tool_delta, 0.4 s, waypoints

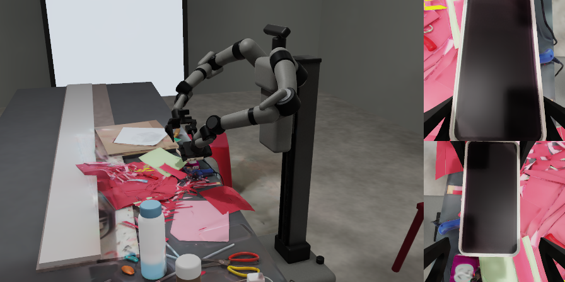R -127 659 1837, 22 77 -60, -94 -1 -35, 89. L -80 704 1721, -20 77 61, 94 -2 35, 81. Camera 841, 0 34 94, 100 0 0

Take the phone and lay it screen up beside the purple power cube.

R500500500 L503497496501500501459
